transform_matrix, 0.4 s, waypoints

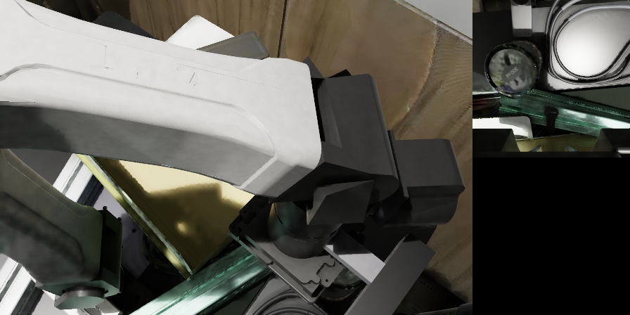R 150 -114 90, -2 2 -100, -100 3 2, 28. Camera 4 -207 586, 36 29 -89, 64 -77 1
matrix: -0.028 -0.999 -0.018 0.150 -0.999 0.027 0.023 -0.114 -0.022 0.019 -1.000 0.090; gripper: 0.028

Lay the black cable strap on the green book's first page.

matrix: -0.060 -0.998 -0.015 0.152 -0.998 0.060 0.017 -0.117 -0.016 0.017 -1.000 0.047
